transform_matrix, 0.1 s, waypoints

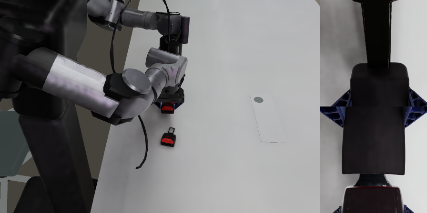R 334 145 68, -1 40 -92, 100 1 -1, 54. L 336 228 68, -1 -27 -96, 100 -1 -1, 49. Camera 355 -794 884, -4 76 -65, 100 5 0
right matrix: -0.007 1.000 -0.011 0.334 0.916 0.011 0.401 0.145 0.401 -0.007 -0.916 0.068; gripper: 0.054
left matrix: 0.005 1.000 -0.011 0.336 0.963 -0.008 -0.268 0.228 -0.268 -0.009 -0.963 0.068; gripper: 0.049

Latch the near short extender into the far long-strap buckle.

right matrix: -0.019 1.000 -0.017 0.335 0.918 0.024 0.396 0.145 0.396 -0.008 -0.918 0.068; gripper: 0.019
left matrix: 0.003 1.000 -0.009 0.337 0.965 -0.005 -0.263 0.230 -0.263 -0.008 -0.965 0.068; gripper: 0.005
